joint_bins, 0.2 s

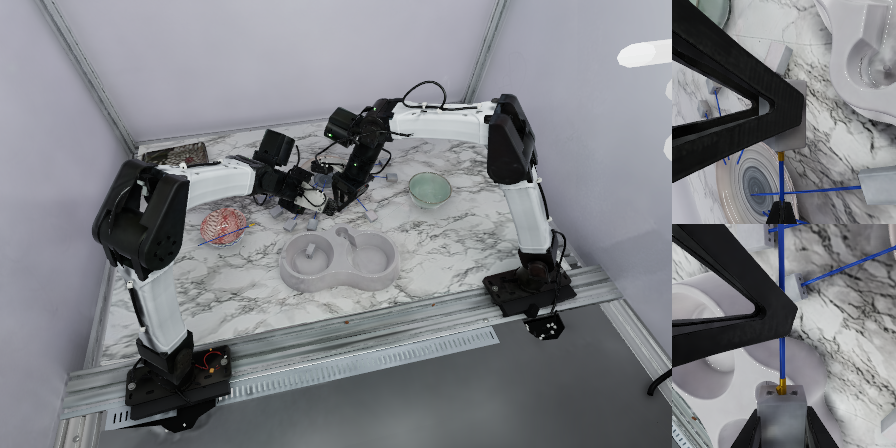R joints 47 124 107 -61 -22 9, 273 -14 105, -13 40 -91, 61 -68 -39, 23. L joints -41 108 72 -16 24 95, 312 34 104, 16 -68 -72, -51 56 -65, 1. Camera -263 151 768, 58 -16 -80, -27 -96 0

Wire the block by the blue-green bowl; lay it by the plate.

128 128 128 128 128 128 25 126 129 129 127 128 128 0
